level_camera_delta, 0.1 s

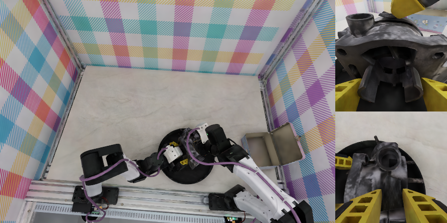R 155 863 319, -33 80 51, 86 4 50, 26. L 76 933 287, 81 32 48, 51 2 -86, 75. Camera 1000, 1 88 48, 100 -1 0

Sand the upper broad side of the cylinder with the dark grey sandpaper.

R479502482496499499495 L500500500500500500495
